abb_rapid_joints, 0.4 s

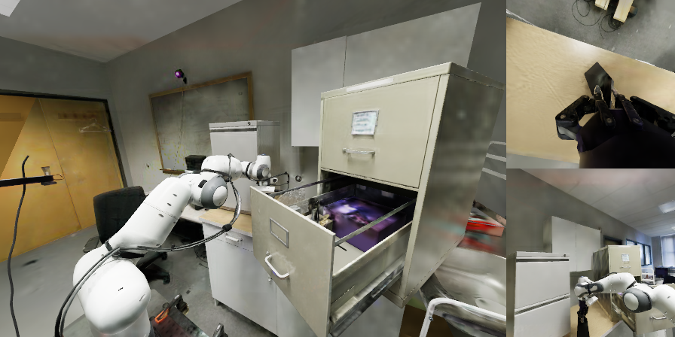R joints -2 49 4 -57 -2 106 -18, 771 1 133, 0 2 -100, -33 95 2, 27. Camera -84 -493 639, 81 53 -24, 54 -84 -5
MoveAbsJ [-2.4,49.1,3.7,-57.0,-2.3,105.8,-18.1], vmax, fine, tool0;
g_MoveTo 27.0;

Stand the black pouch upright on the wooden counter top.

MoveAbsJ [-1.7,49.0,3.0,-57.6,-2.8,106.5,-17.5], vmax, fine, tool0;
g_MoveTo 0.0;
